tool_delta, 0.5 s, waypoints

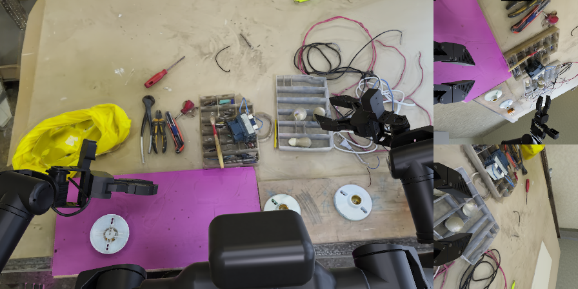R 325 1048 565, -60 58 55, 67 -1 74, 71. L -189 1024 308, 80 58 11, 56 -69 -46, 31. Camera 1188, -1 92 39, 100 1 0

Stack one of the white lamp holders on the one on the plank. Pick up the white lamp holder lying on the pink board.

R442313464541477461501 L406431384493487467499
